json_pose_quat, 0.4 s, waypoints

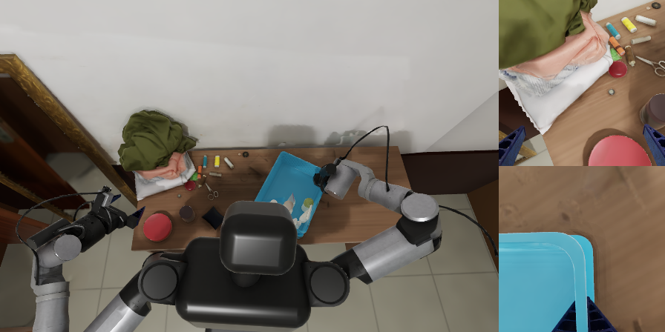R 390 -313 44, 33 -6 -94, -43 -89 -10, 5. L 237 415 204, 74 -32 -59, -38 -92 1, 103. Camera -43 -9 1136, 43 1 -90, 4 -100 1
{"right": {"position": [0.390, -0.313, 0.044], "rotation": [0.012, -0.958, 0.229, -0.171], "gripper": 0.005}, "left": {"position": [0.237, 0.415, 0.204], "rotation": [0.094, 0.876, -0.172, 0.441], "gripper": 0.103}}

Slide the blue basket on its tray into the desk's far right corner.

{"right": {"position": [0.386, -0.428, 0.043], "rotation": [-0.020, -0.904, 0.392, -0.169], "gripper": 0.000}}
